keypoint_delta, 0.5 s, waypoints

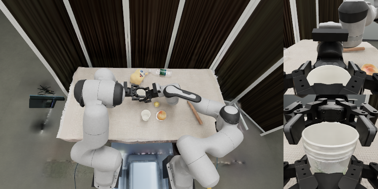R 12 1060 620, -95 31 -10, -10 1 99, 61. L 37 996 624, 99 12 8, 8 -2 -100, 68. Camera 1134, 2 86 52, 100 -3 0

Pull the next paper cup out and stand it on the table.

R500500501500501499499501499 L508499501499499507499499495
